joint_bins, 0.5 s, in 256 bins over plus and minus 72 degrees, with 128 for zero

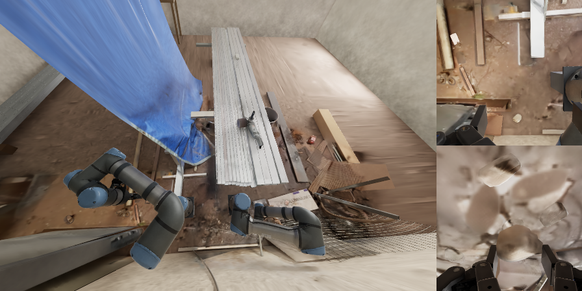R joints -196 -160 -142 236 -101 -17, -128 -405 62, 9 -43 -90, 99 7 7, 48. L joints -215 -104 95 92 97 -127, 40 463 725, 18 3 -98, 1 -100 -3, 87. Camera -118 -8 1564, 51 -6 -86, -5 -100 4

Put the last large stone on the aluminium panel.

133 139 142 55 118 115 24 128 128 128 128 128 128 254
